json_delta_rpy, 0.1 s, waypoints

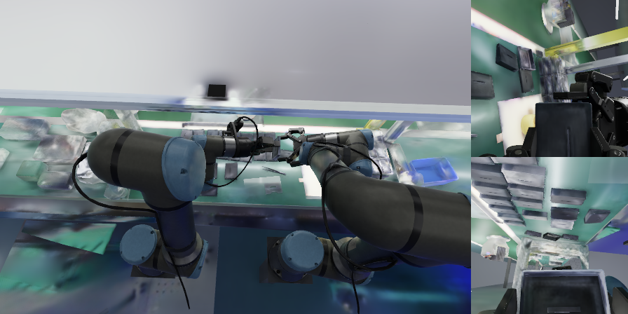R 370 -196 206, 6 92 -38, -99 1 -12, 87. L 374 -180 216, 26 -91 -33, -13 -37 92, 54. Camera -135 -45 1023, 49 1 -87, 4 -100 1

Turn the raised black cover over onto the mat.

{"right": {"position": {"x": -1.6, "y": -12.1, "z": 14.0}, "rotation": {"roll": 0.2, "pitch": 0.0, "yaw": 0.0}}, "left": {"position": {"x": -5.3, "y": 9.8, "z": 15.0}, "rotation": {"roll": 0.0, "pitch": 0.1, "yaw": 0.6}, "grip": 0.53}}
